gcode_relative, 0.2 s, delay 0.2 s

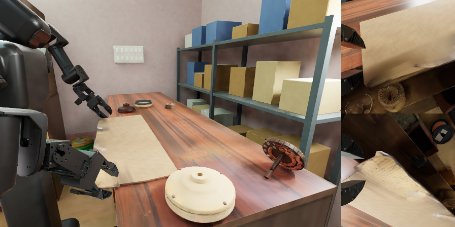R 303 -352 24, 46 48 -75, 44 61 66, 41. L 320 387 24, 63 -24 -74, -65 36 -67, 41. Camera 313 -832 352, 33 91 -27, 94 -34 -1

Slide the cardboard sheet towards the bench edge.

T1 G91 G1 X-5.4 Y-1.1 Z-2.7 A5.9 B-4.3 C0.2 S45.5
T2 G91 G1 X-4.2 Y-1.0 Z-2.2 A-3.8 B-4.8 C-3.4 S45.8
